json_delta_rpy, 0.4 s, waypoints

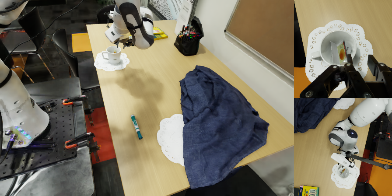R 468 424 144, 8 58 -81, 93 -33 -15, 35. Camera 252 -468 650, 30 62 -72, 93 -36 8

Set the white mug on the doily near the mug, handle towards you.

{"arm": {"position": {"x": 1.1, "y": -0.5, "z": 1.2}, "rotation": {"roll": -0.1, "pitch": -0.3, "yaw": 0.0}, "grip": 0.40}}
